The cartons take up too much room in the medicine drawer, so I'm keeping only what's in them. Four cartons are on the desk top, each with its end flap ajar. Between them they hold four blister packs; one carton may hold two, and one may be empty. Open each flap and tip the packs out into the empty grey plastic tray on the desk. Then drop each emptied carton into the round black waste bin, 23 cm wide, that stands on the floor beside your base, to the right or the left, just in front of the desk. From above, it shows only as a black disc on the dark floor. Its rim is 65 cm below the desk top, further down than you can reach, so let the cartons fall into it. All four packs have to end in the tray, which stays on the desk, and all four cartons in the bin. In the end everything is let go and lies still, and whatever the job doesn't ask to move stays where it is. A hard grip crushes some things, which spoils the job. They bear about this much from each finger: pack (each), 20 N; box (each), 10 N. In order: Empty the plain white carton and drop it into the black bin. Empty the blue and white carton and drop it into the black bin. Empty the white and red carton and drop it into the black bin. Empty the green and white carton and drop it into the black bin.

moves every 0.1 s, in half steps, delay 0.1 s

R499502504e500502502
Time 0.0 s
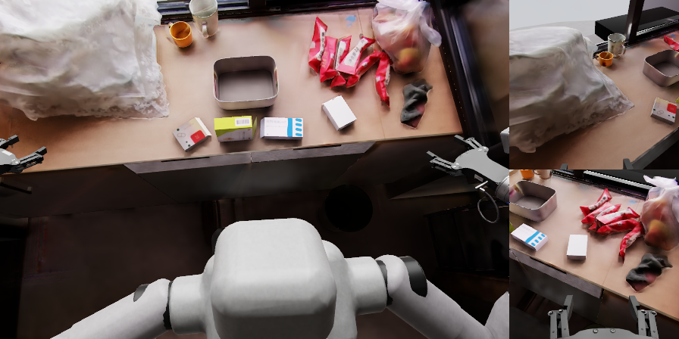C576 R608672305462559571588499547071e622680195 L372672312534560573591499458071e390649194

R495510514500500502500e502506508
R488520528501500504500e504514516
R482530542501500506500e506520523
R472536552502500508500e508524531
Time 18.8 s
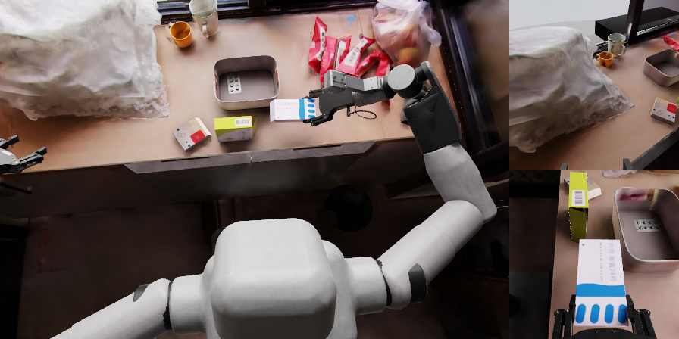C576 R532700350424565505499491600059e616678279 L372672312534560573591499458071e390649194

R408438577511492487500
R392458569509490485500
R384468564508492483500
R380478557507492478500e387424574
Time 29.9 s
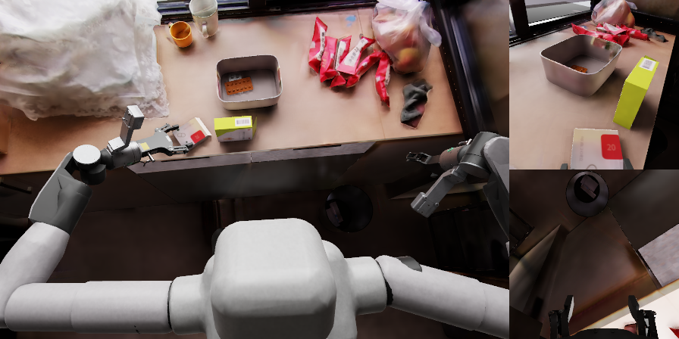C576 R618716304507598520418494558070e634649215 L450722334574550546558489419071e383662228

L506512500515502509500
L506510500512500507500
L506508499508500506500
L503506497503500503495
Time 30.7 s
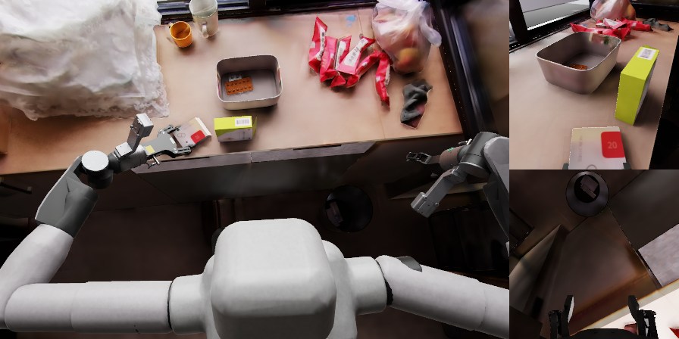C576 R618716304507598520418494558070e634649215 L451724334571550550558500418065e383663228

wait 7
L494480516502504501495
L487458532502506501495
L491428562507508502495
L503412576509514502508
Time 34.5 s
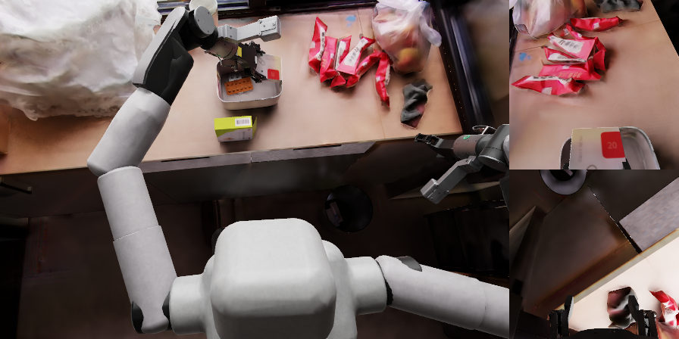C576 R623705320500592539418477553070e634649216 L508701378559579516501519402065e433652293

R532410560529504507500 L470520495
R530402554531504507500 L460510496e475488490
R529410540526504506500 L455496495501500506500e474474488
R524422529524504504500 L453488493506498515500
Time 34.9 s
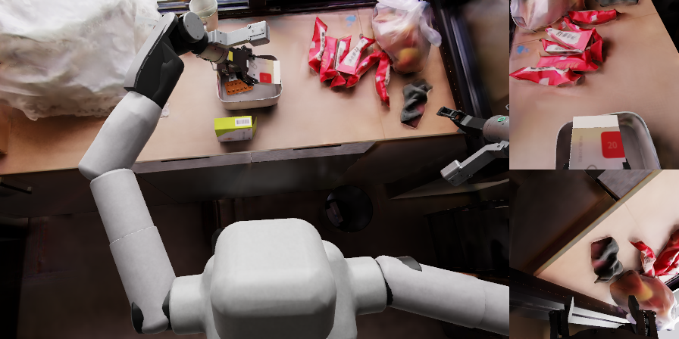C576 R630685331497582557421463549070e634649217 L500703377556581517501520402065e428650291

R515442519517502504500e499496494 L470482489509496527500
R513458511511502503500 L480482486511496534500
R510482506 L487476483512498540500
R502494501 L483478484513496542500
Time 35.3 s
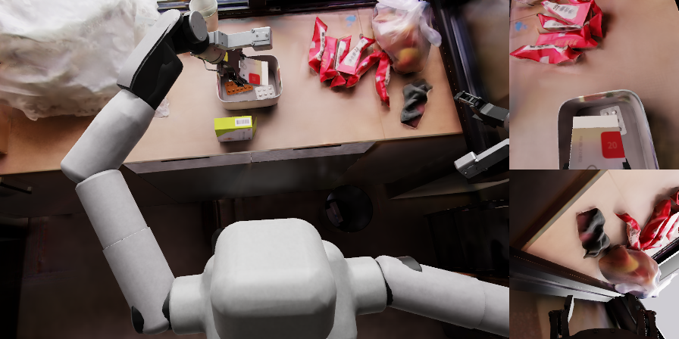C576 R633678333496578563422458547070e634649217 L494700375536590524499526403065e427642289

L487476483513496542500
L485478483513494542500e534432489
L487478483512496540500e540434488
L484478485512496540500
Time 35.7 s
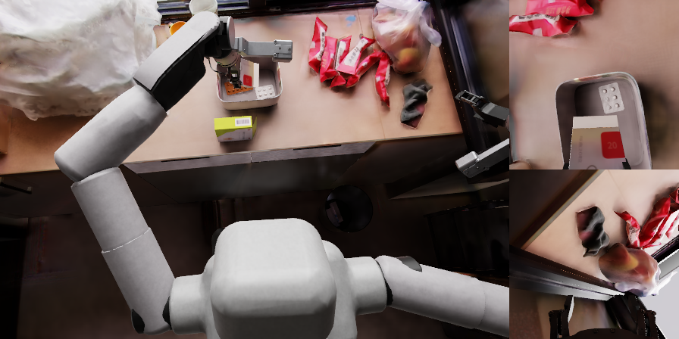C576 R632678333496578563422458547070e634649217 L490696371503594534494535406065e433630288

L489484488510496531500
L494490491508498523500
L495496495503500512500
Le509488496
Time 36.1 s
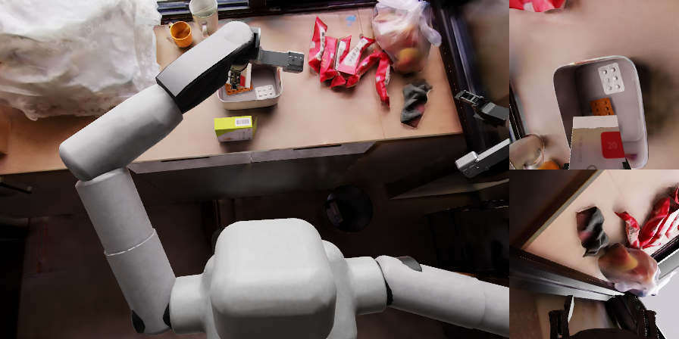C576 R632678333496578563423458547070e634649217 L489694370491592538491537408065e438624286

Le505490497
hold
hold
hold
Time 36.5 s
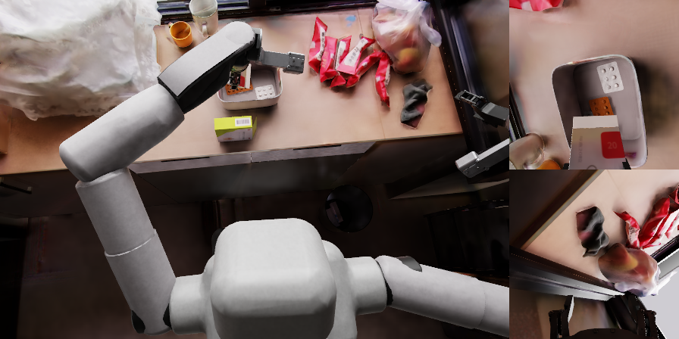C576 R632678333496578563423458547070e634649217 L489694370490592538491538408065e438623286

hold
L517484494498502490500
L531466486497504480500
L556454478498506468500
L577456468496508460500
L602476456492512452500
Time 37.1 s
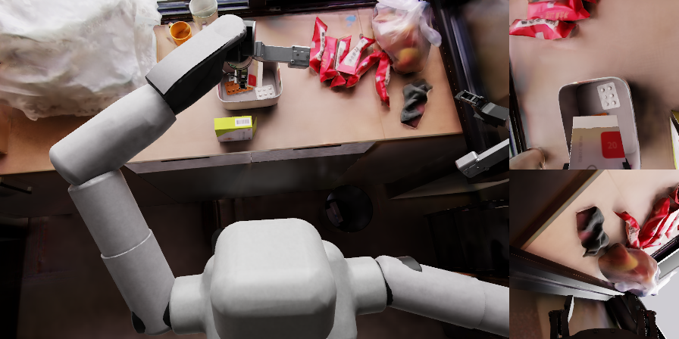C576 R632678333496578563423458547070e634649217 L503685364516592535495536407065e433626286

L617492450491512449500
L622510442488514452500e478556518
L621518441488514453500e486566520
L619524439489512455500
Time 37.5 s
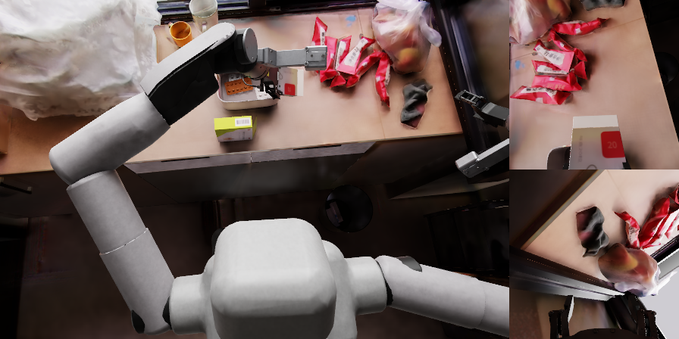C576 R632678333496578563423458547070e634649217 L525686355547584528498532405065e429636288

L619528433487512456500
L617528431487510456500
L616528429487510456500
L617528425487510456500
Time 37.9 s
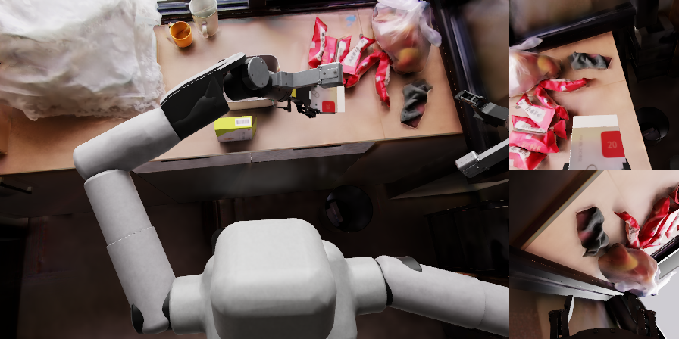C576 R632678333496578563423458547070e634649217 L550690342573566518501525403065e430653292

L614528422487508458500
L613528418485506458500
L613524416485504458500
L610522412486504460500
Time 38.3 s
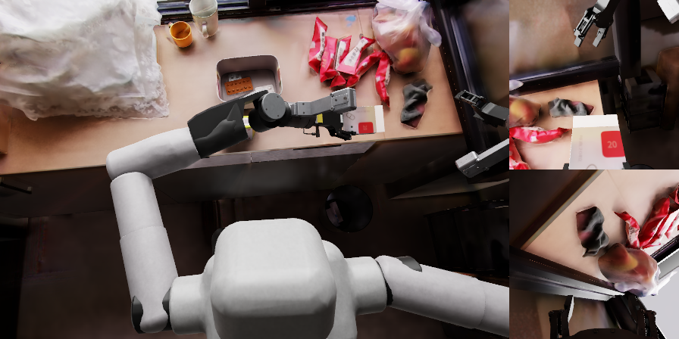C576 R632678333496578563423458547070e634649217 L573695328591541511505517402065e437672293

L607520411486504460500
L607520411486500462500
L606522413485498467500
L597518420486500470500
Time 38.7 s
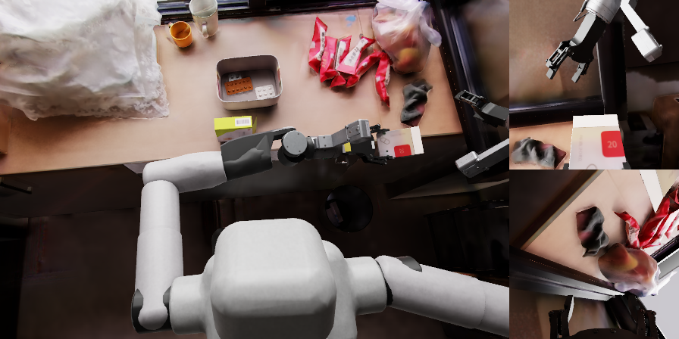C576 R632678333496578563423458547070e634649217 L598697309599512509508506401065e452691289

L586516433487500474500
L563514455492498484500
L544512468493498489500
L521504486497498495514
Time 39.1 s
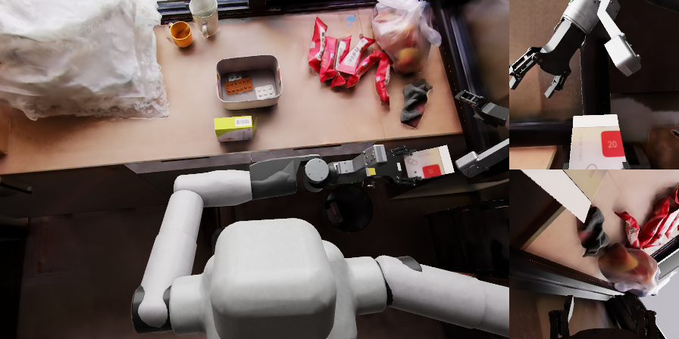C576 R632678333496578563423458547070e634649217 L610698300600500509509500400066e462699285

L507504494498500500506
L500502500500500500505
hold
hold
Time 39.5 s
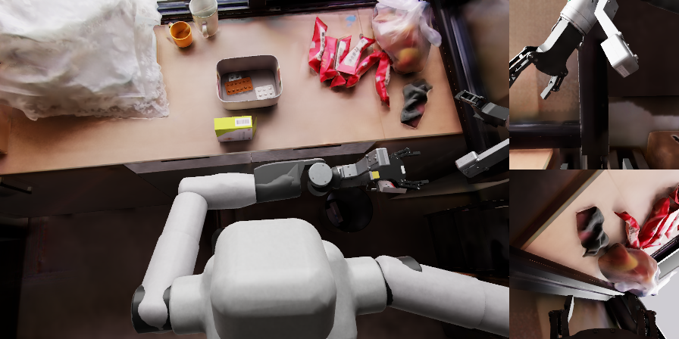C576 R632678333496578563423458547070e634649217 L610698300600500509509500400070e464700284

hold
hold
hold
L473502509500502502482
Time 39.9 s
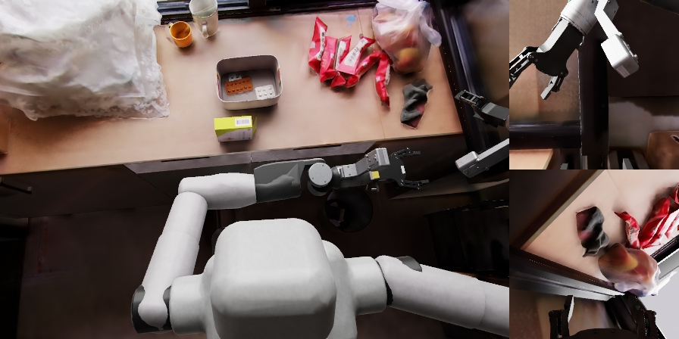C576 R632678333496578563423458547070e634649217 L609699300600500509509500400067e460699284

L447500518501504504482
L411494533501502506488
L392490538501504506500
L379488543501504506500
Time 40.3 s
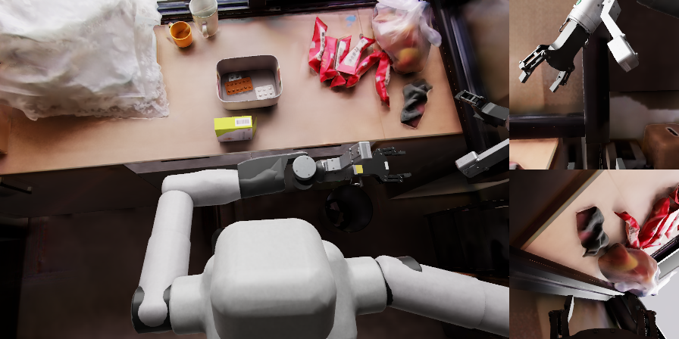C576 R632678333496578563423458547070e634649217 L594699304600504506506500400053e448697285

L375486544502502508500
L374486542502502508500
L374484542502502508500
L373486543502502510500
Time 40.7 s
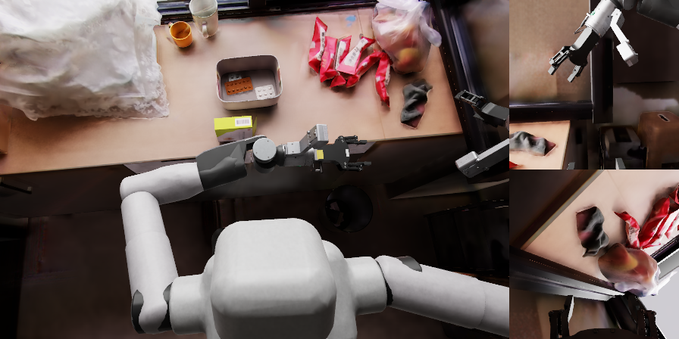C576 R632678333496578563423458547070e634649217 L568698312599510503503500400053e427690282

L373484543502500510500
L372484541502498510500
L373486538502498508500
L373486536502498508500
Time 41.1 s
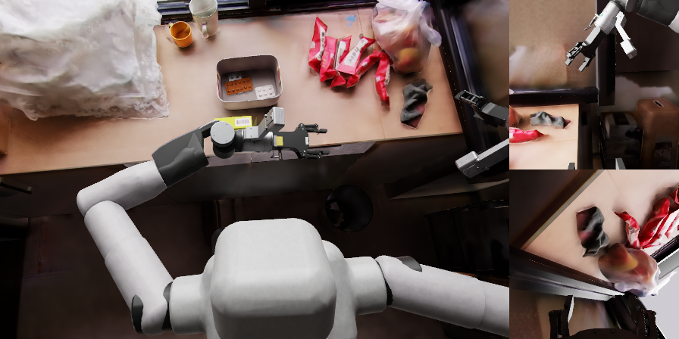C576 R632678333496578563423458547070e634649217 L542696319599517501501500400053e409681275

L371486537502498508500
L371486537502498508500
L370490539500496508500
L369490537500494508500
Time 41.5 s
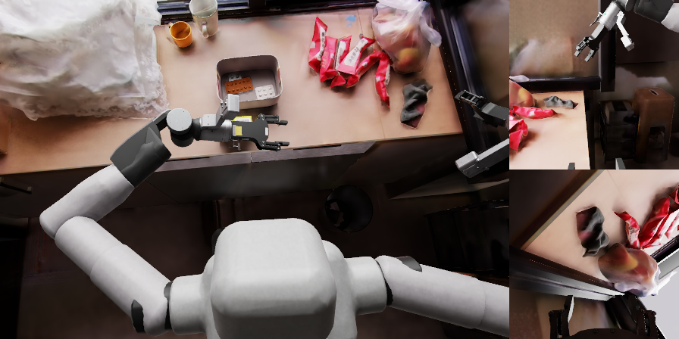C576 R632678333496578563423458547070e634649217 L516694325597523501501500400053e397674264

L369490537502494508500
L370492533502494510500e472484455
L370496533502494510500
L384500529500494508500
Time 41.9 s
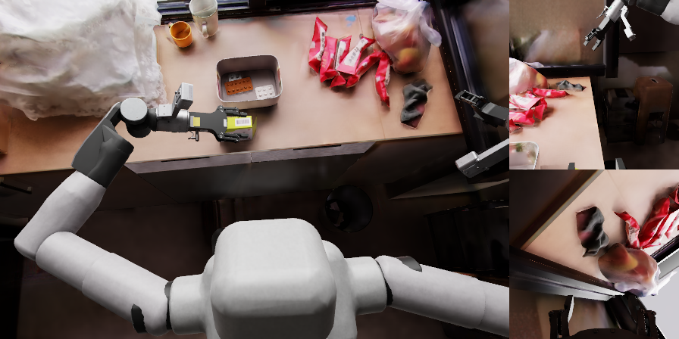C576 R632678333496578563423458547070e634649217 L490694330596529503503500400053e391670256

L397506526500494508500
L426504519501496506500
L448504515499496504500
L477500508
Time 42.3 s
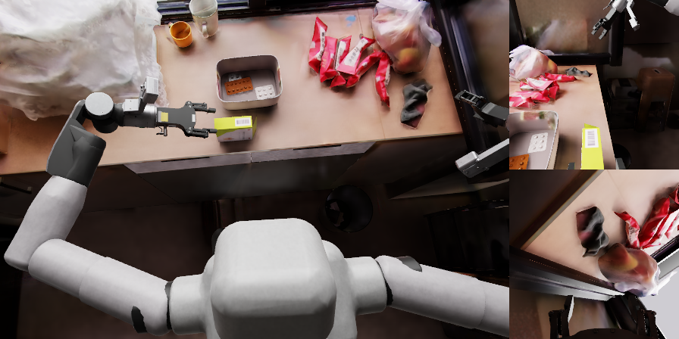C576 R632678333496578563423458547070e634649217 L474695334594533505505499400053e389668252

L493498504
hold
hold
L515516500
L529534501
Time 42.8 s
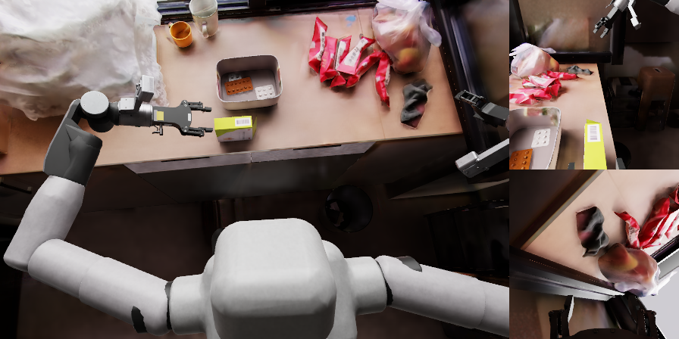C576 R632678333496578563423458547070e634649217 L473696335594534506507500400053e389669253

L536542497
L532540498
L526536498500500500495
L522534497500500500495
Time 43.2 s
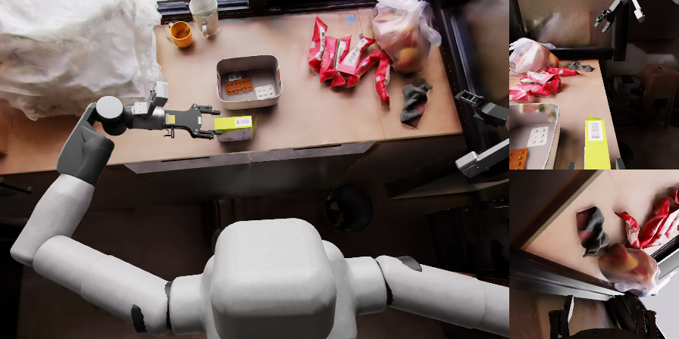C576 R632678333496578563423458547070e634649217 L479705335594534506507500400050e391671255

L520528497500502500495
L518526498500502500495
L508516500500500500495
L502506500500500500495
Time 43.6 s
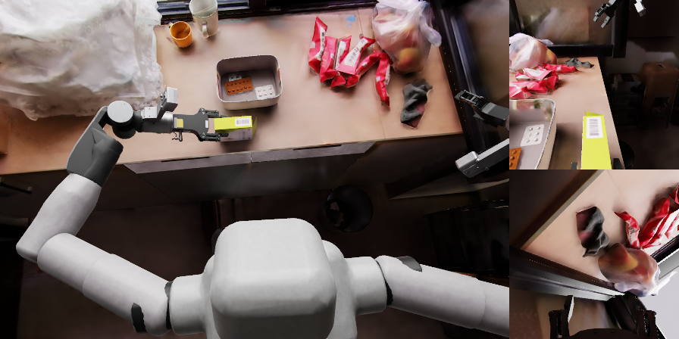C576 R632678333496578563423458547070e634649217 L482709335594534505506500400044e392673256

L500500502500500500495
L500500502500500500495
L500500500500500500495
L500500500500500500495
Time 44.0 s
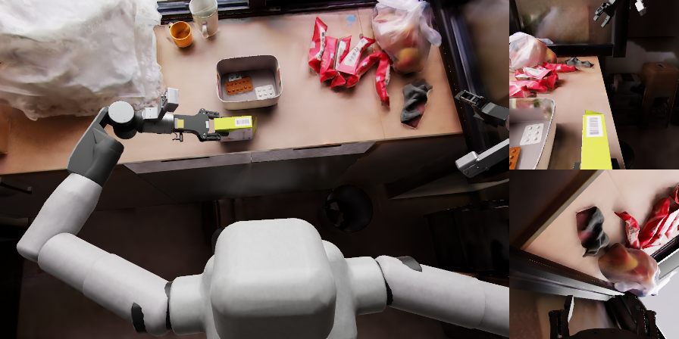C576 R632678333496578563423458547070e634649217 L482709335594534506506500400037e392673256

L502500500500500500495
hold
hold
hold
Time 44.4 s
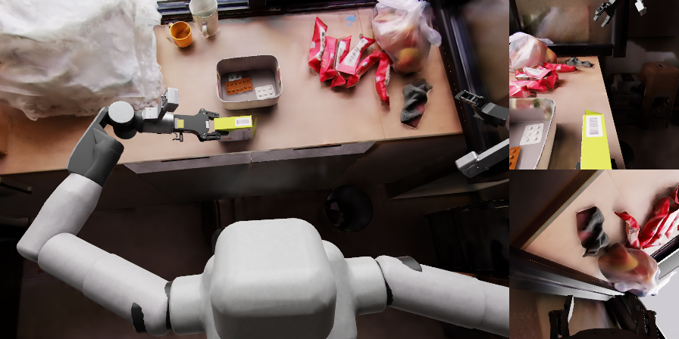C576 R632678333496578563423458547070e634649217 L482709335594534506506500400034e391672255

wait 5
L501496489492496500495
L503492479484490500495
L502492475476486504495
L501494473473484507508
L495492489473484509500
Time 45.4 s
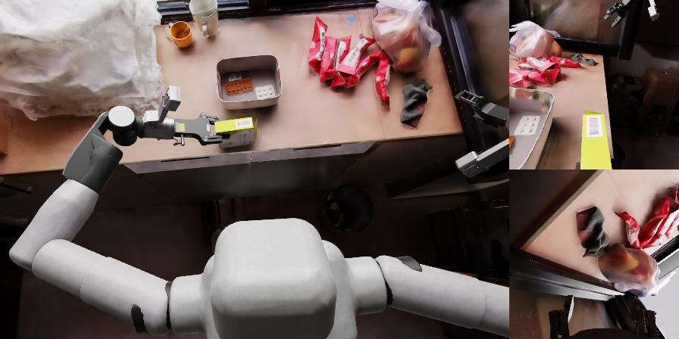C576 R632678333496578563423458547070e634649217 L483708331592538509517483403034e389670252

L488490503472484511500
L488486517473484515500
L492484525475484517500
L499482529480484518500
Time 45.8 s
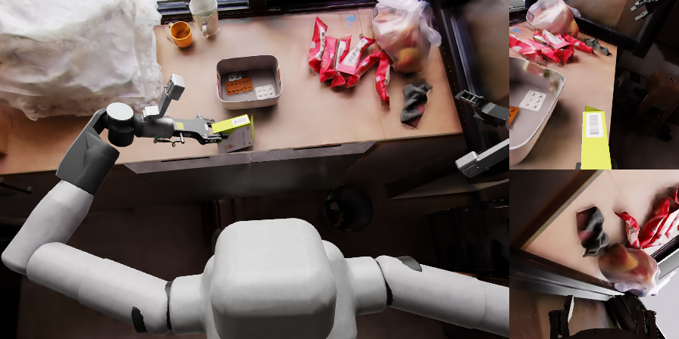C576 R632678333496578563423458547070e634649217 L481707332586550510531465412034e389667252

L500482531480484519500
L503482530485482522500
L505484530490482525500
L511486520493488520500
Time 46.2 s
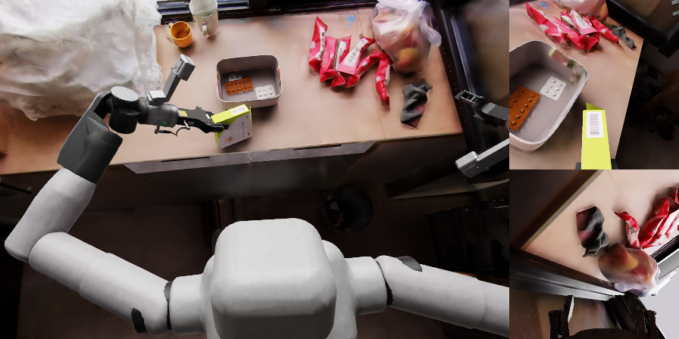C576 R632678333496578563423458547070e634649217 L481705338573567513550461423034e392665258

L513488517496492516500
L500494506501496498500
L486496501508498483500e481492468
L473504492510498475500e472498447
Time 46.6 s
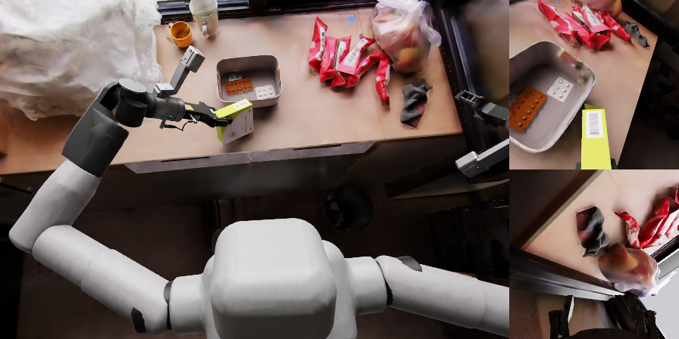C576 R632678333496578563423458547070e634649217 L481704340574565516551461423034e392664258

L472504488513500470500
L471490493509498477500
L475474500506498484500
L488452509506500490500
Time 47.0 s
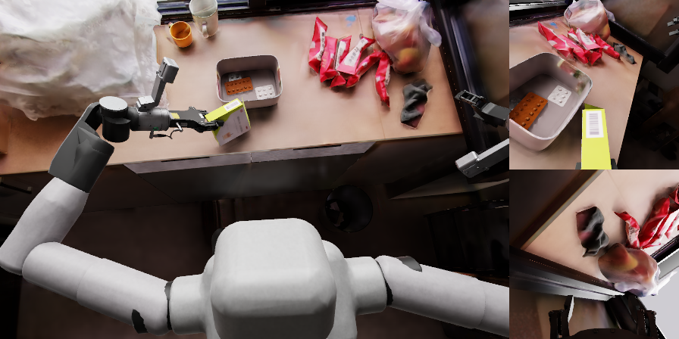C576 R632678333496578563423458547070e634649217 L477701338584550520544459420034e388664251

L489448515
L495462514
L500482508
L499494502
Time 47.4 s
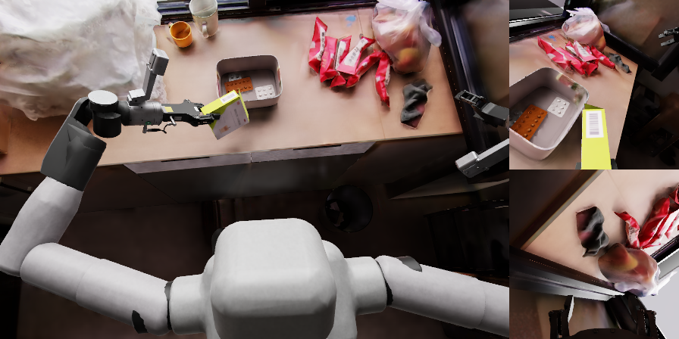C576 R632678333496578563423458547070e634649217 L476695340585549521544459420034e388663250

L499496502
L499496502
L499496502
L499496502
L500496502
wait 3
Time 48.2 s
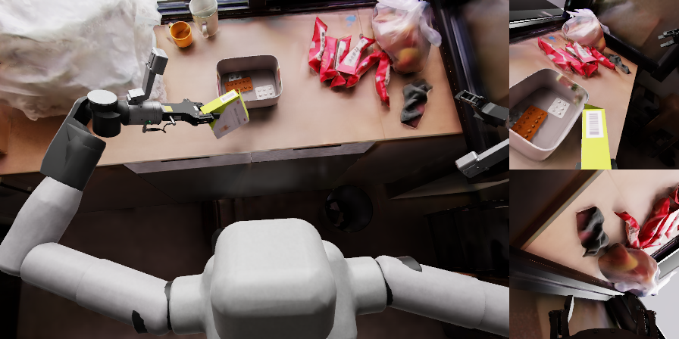C576 R632678333496578563423458547070e634649217 L476695340585549521544459420034e388663250

hold
L505492503496494493500
L510486506490488486500
L517484508486482479500
L522480513483478475500
L527482526481472472500
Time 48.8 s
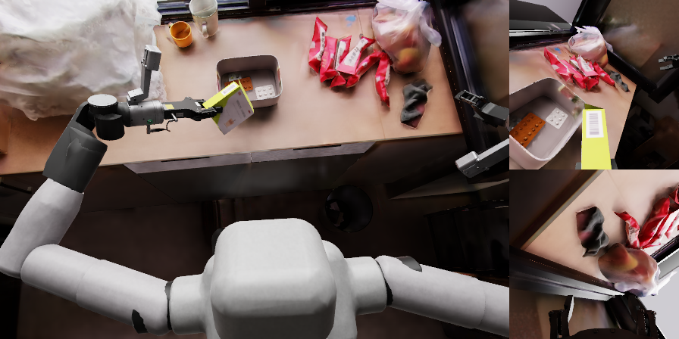C576 R632678333496578563423458547070e634649217 L480689344588535531547442433034e388665250

L532484537478466469500
L534496543476464471500
L535502547477464473500
L534504551475462473500
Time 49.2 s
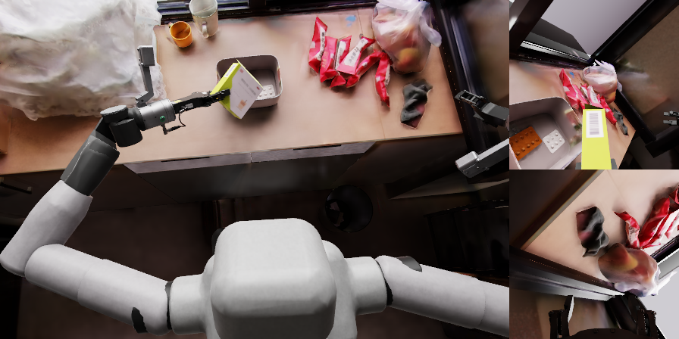C576 R632678333496578563423458547070e634649217 L484687354584524549548424456034e389668251

L534508551473462474500
L531510548471464474500
L530510546471466474500
L526510545471466474500e541578533
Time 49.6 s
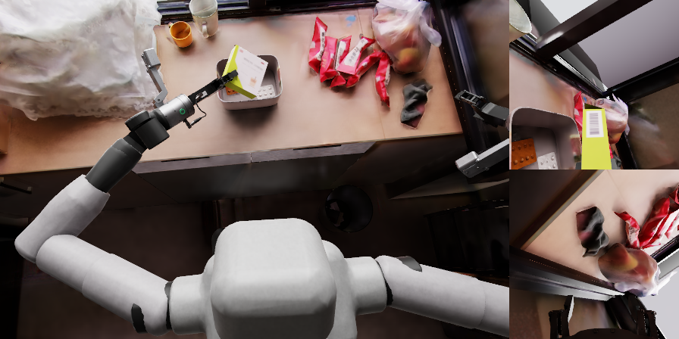C576 R632678333496578563423458547070e634649217 L489688366571522567540409488034e394676258

L525510541469466475500e559616530
L519512534466468471500
L516512529466470473500
L511510526472474480500
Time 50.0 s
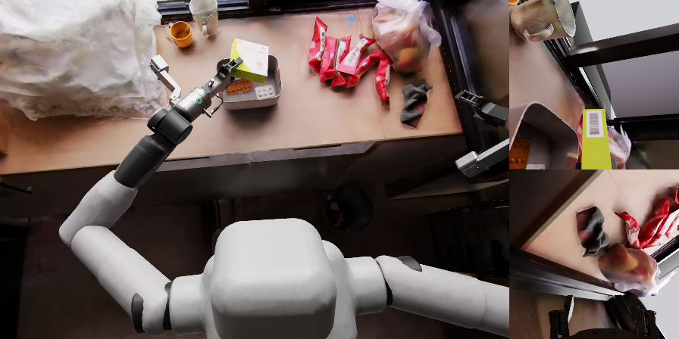C576 R632678333496578563423458547070e634649217 L492691374556529577523405519034e404691264

L513510517477480483500
L507508513484486487500e543536514
L504506509490492492500e537534507
L501504506495496495500
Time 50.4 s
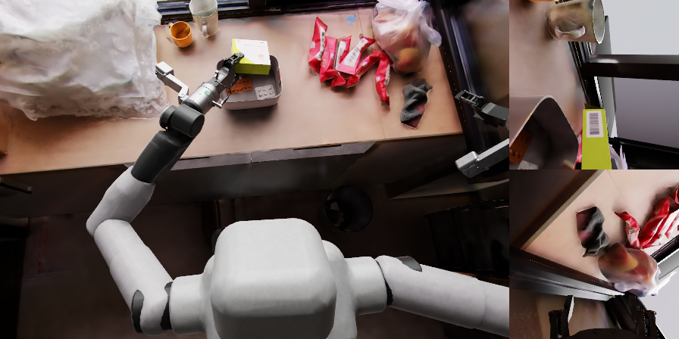C576 R632678333496578563423458547070e634649217 L493693377550534579512406533034e412697268

hold
hold
hold
L499510494
L498516490
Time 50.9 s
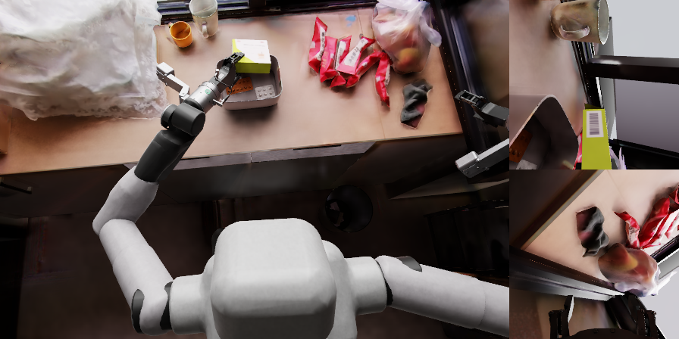C576 R632678333496578563423458547070e634649217 L493693377550534579511406533034e415700267

L499520488e516532482
L498520490e524540482
L504518484
L502516483498500499500
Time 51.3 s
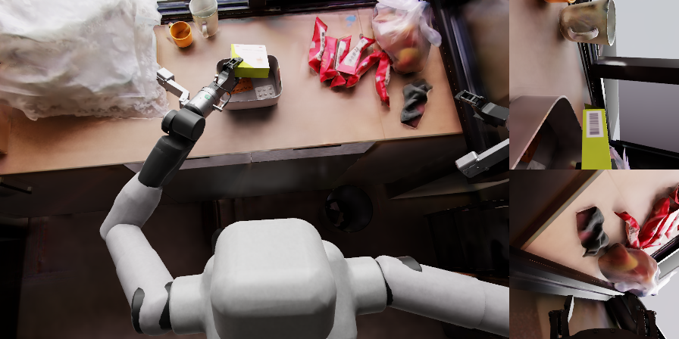C576 R632678333496578563423458547070e634649217 L493697375550534579511406534034e417705264

L501510479494500500500e519526487
L498506478492500500500e526530487
L504502476491500496500
L503506479489500499500
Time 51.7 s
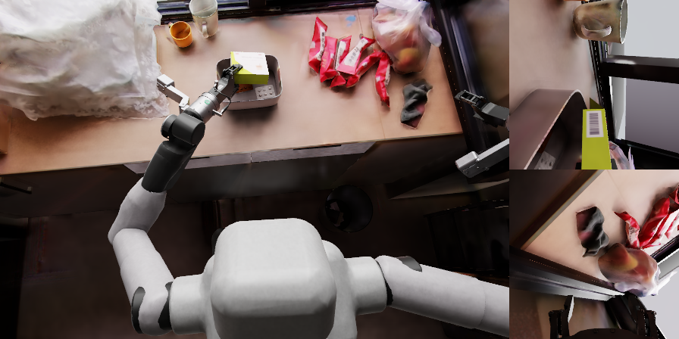C576 R632678333496578563423458547070e634649217 L492700371549539578511409539034e420709262

L503502487e517514496
L501498496e517514496
L504498499
hold
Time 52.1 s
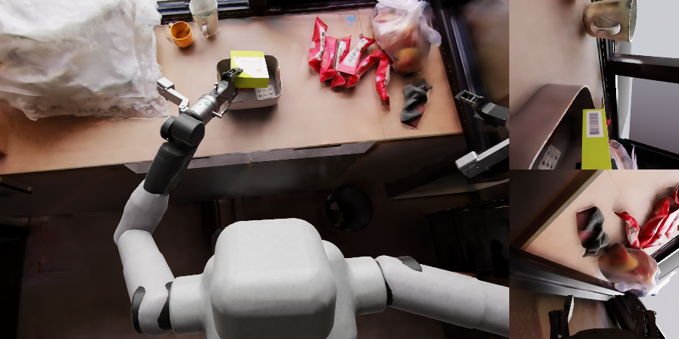C576 R632678333496578563423458547070e634649217 L492700370550541576511410542034e422711261

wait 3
L501492489496496493500
L503484481490492486500
L506478474485488481500e541524498
L508474473484486477500e549528500
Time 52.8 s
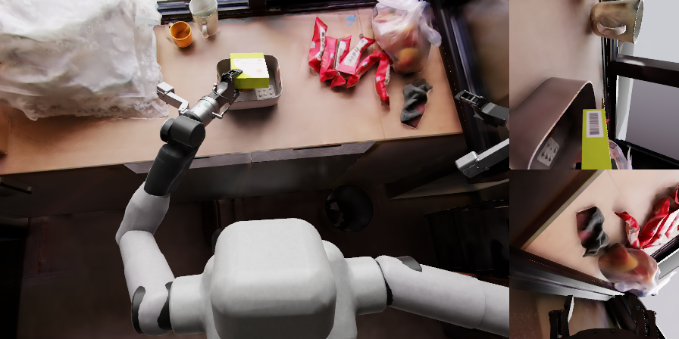C576 R632678333496578563423458547070e634649217 L492697366548543576498413550034e426713262

L513474478482484471500
L510480483479482472500
L511482487479484472500
L512480489481484474500
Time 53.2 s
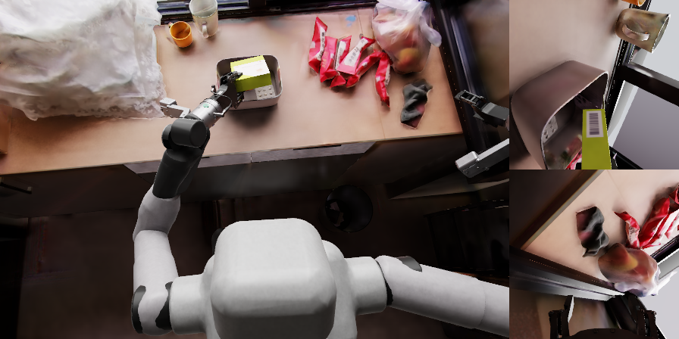C576 R632678333496578563423458547070e634649217 L494694362547546576474425561034e434716263

L511482487481482474500
L511480487481482472500
L512482489481484474500
L510482489482486476500
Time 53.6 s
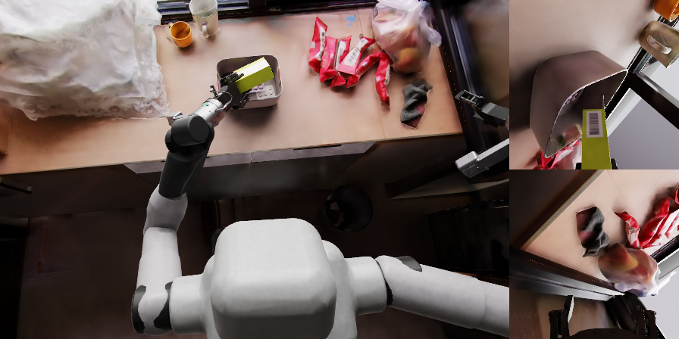C576 R632678333496578563423458547070e634649217 L496692360546548574453442567034e439716265

L508484492487490483500
L505486495491492488500
L503494497496496493500
L500496500
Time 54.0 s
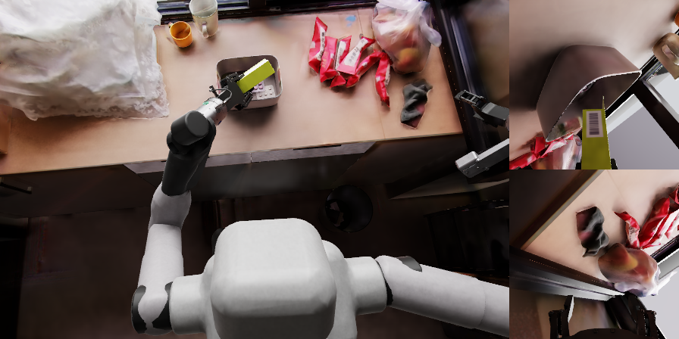C576 R632678333496578563423458547070e634649217 L497690359546549574446450567034e441715267

hold
hold
hold
L512492497507502504500
L521484495515504509500
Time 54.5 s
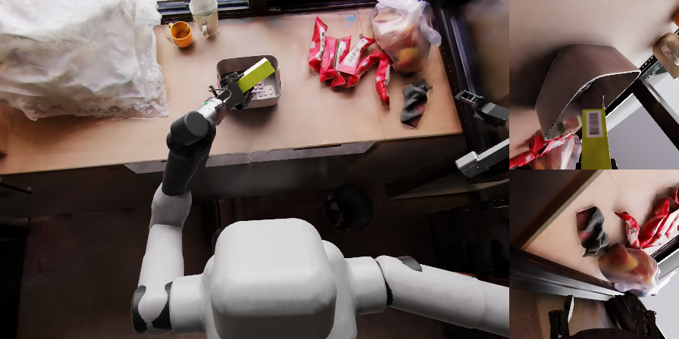C576 R632678333496578563423458547070e634649217 L497689359546547575446448566034e441716266

L537480491524510514500
L547478488532512519500
L563480480537514524500
L574480475542518527500e487504489
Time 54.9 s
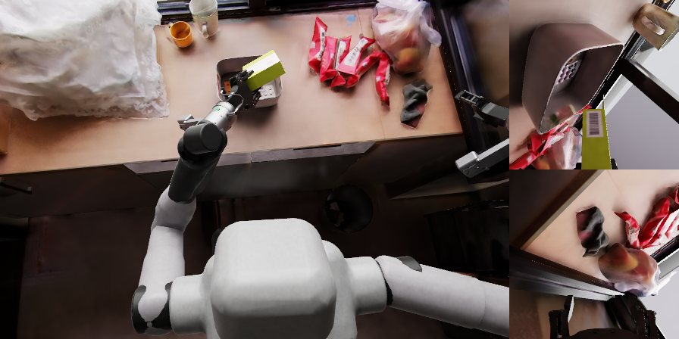C576 R632678333496578563423458547070e634649217 L506684358546535582459427555034e442717265

L583488469542520529500e483502490
L583496469540518529500
L588502463540520529500
L587506461540520529500
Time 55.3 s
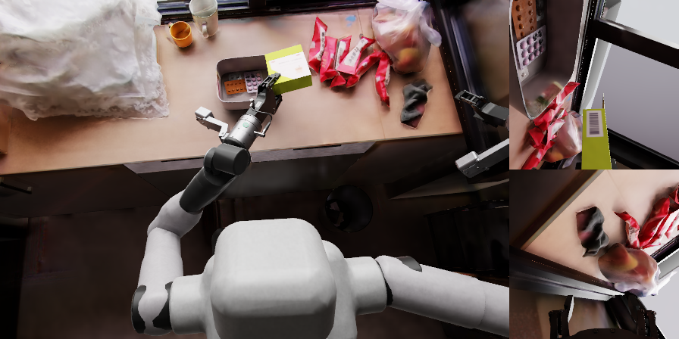C576 R632678333496578563423458547070e634649217 L523680352551518584482407531034e440718263

L586510458540520529500
L586514456542522529500
L584516456542522529500
L579520455540520527500
